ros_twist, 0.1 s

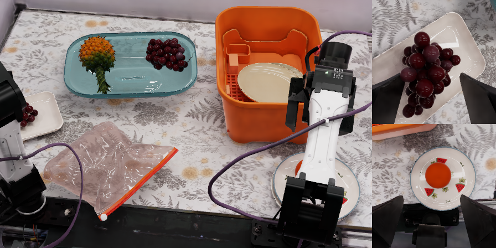R 169 -321 204, 53 -4 -85, -7 -100 0, 87. L 266 442 79, 73 -24 -64, -9 -96 27, 81. Camera -694 -139 1145, 66 8 -74, 12 -99 0

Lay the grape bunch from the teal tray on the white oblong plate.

right_twist: {linear: {x: 0.000, y: 0.000, z: 0.000}, angular: {x: 0.00, y: 0.00, z: 0.00}}
right_gripper: {position: 0.088}
left_twist: {linear: {x: -0.029, y: 0.031, z: 0.043}, angular: {x: -0.01, y: 0.01, z: 0.20}}
left_gripper: {position: 0.086}
